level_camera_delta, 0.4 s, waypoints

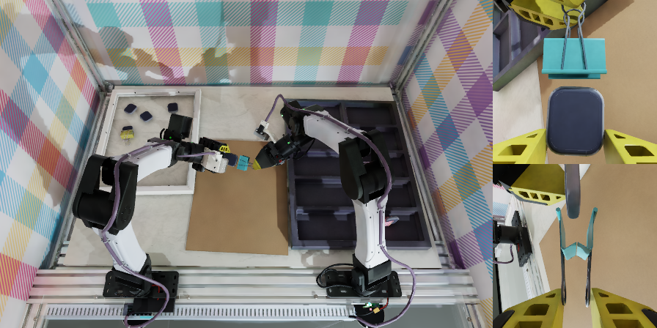R 29 850 492, -78 55 -31, 34 78 52, 17. L -73 858 527, 77 60 21, -26 60 -76, 38. Camera 960, -1 86 51, 100 1 0

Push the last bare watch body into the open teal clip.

R500500500500500500483 L501498504502500499488
